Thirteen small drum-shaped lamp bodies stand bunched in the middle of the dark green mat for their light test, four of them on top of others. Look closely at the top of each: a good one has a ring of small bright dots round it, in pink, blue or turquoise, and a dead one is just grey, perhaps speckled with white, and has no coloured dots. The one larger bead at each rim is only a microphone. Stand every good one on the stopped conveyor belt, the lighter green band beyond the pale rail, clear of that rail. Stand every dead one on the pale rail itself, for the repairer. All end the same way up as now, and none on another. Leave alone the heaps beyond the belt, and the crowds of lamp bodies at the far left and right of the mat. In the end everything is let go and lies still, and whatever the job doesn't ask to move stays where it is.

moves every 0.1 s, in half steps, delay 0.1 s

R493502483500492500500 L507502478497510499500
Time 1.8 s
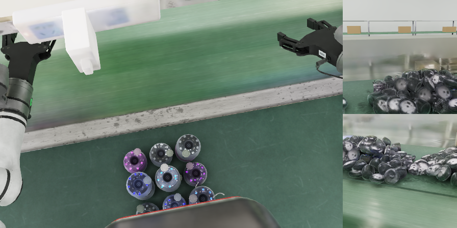C573 R568658344465558573590500543066e579619234 L430655345497526597600500503066e434617212

R486504464499484498500 L515506456493518499500
R485508454497482499500 L506510438490522503500
R483506455497480499500e546486471 L506512434489524506500
R484506452497480499500e552482470 L508512433489526506500
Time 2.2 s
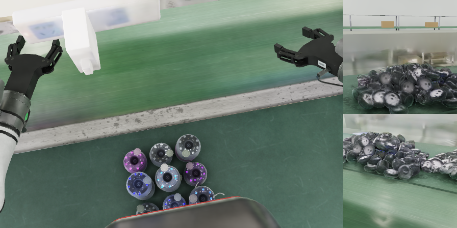C573 R563659336456559568583500555066e582618231 L435656335513531594599499487066e423612206

R493506452497482499500 L512510433491528505500
R489508454497482499500 L511510431491528505500
R482508453497480499500 L514510432490528503500
R484508452497480499500e529486482 L514510432488526504500
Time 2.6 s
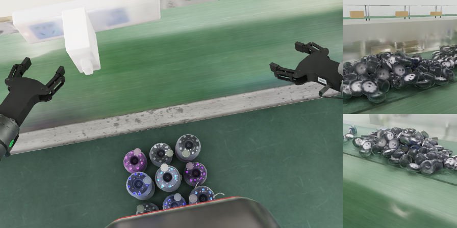C573 R561660328448560561576500565066e589615227 L439657323528536589595500470066e413605201

R484506452497480499500e530484484 L515510434489526506500
R489506454499480498500 L517508433492528506500
R485506454499480498500 L517508433491528505500
R484508452497480499500 L518512430491528505500
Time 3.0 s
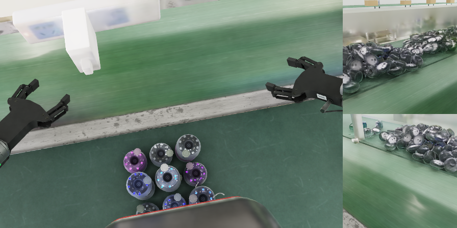C573 R557661318440561551565499576066e593613224 L444659308546543578586500450066e404596198

R484506452497480499500 L516512431490526507500
R484506452497480499500 L516512431490526507500
R482506453497480499500 L517510433492528506500
R484506452499480498500 L517510433493528508500
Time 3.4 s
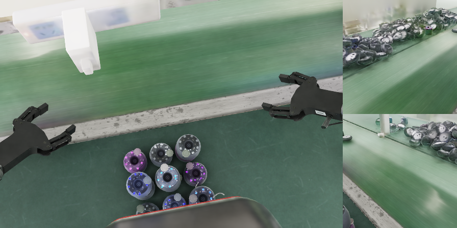C573 R553662308433562541553500585066e595612223 L447661295557549565575499434066e400589197

R484506452499480498500 L519510433493528508500
R484506452497480499500 L519508433493528508500
R482506453499480498500 L519508433493528508500
R484506452499480498500 L518506439496526509500
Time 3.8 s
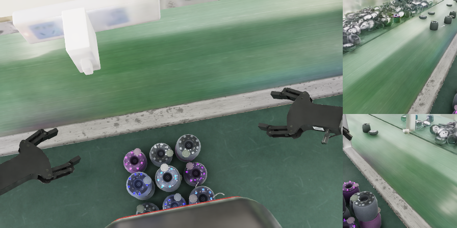C573 R550663299429563531540499592066e597611222 L452663281566556551561499421066e397585197

R482506453499480498500 L515508442497524508500
R483506450499478498500 L514508445497524506500
R483506450499478498500 L513506448495522507500
R485504458497482499500 L512504458497518506500
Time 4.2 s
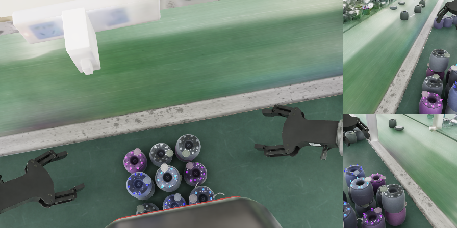C573 R546665289426564520525499597066e598610221 L455664270570560538548500412066e395581197

R487502466499486498500 L509504466498514505500
R491502473499488498500 L506504472497512504500
R492504477499490498500 L506502477499510503500
R495504482499492498500 L504502482499508503500
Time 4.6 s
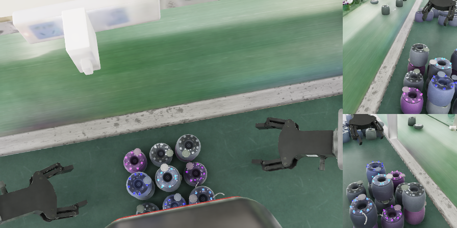C573 R544665283425565513517500599066e598609221 L457665265572562532540500408066e394579198

R495502487500494500500 L503502485499506503500
R497502486500494500500 L502502486499506503500
R496502484499494498500 L504502487499506503500
R496502484499494498500 L503502485499506503500
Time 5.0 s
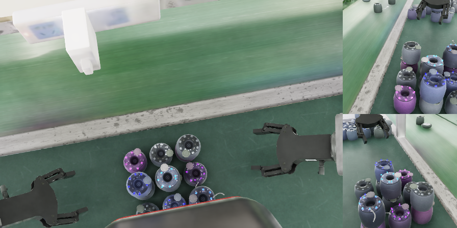C573 R543665281425565510513500599066e599609221 L458665262572564528536500407066e394578198

R496502488 L503502489
R498502492 L499502494
R500500496 L498502496
hold
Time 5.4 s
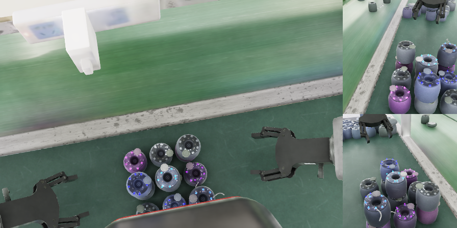C573 R542666279425566508511500599066e598609220 L458665260572564527535500406066e394578198

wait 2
R480502501501504502500
R461502507500510504500
R448500509500514504500
R447500510500516504500
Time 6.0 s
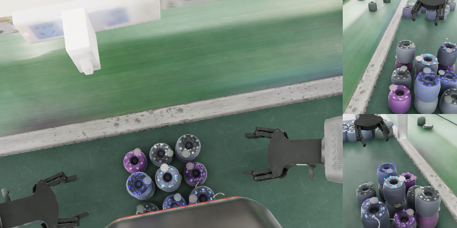C573 R536666280425565513517500599066e594611217 L458666260572564527535500406066e393577198

R447500510501516506500
R449500511503516505500
R447500510503516505500e474500468
R448500509501516506500e485496472
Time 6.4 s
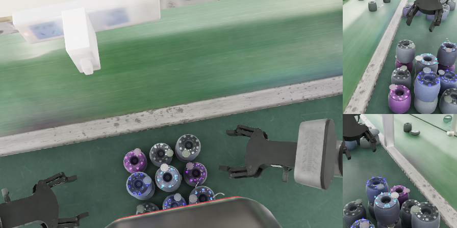C573 R525666282424561522527500596066e586613212 L458666260572564527535500406066e393577198

R463502508502514504500
R471502509501510502500
R472500508501508502500e503494489
R479500507501506502500e517490493
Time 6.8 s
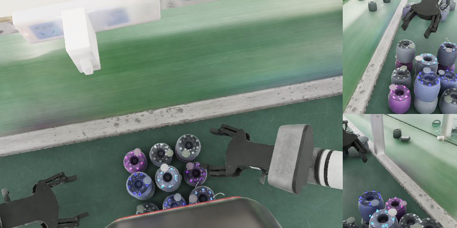C573 R518666283425559528535500594066e584613208 L458666260572564527535500406066e393577198

R488504504500506500500
R490502503
R488500502501504502500e517492498
R486500503e524490499
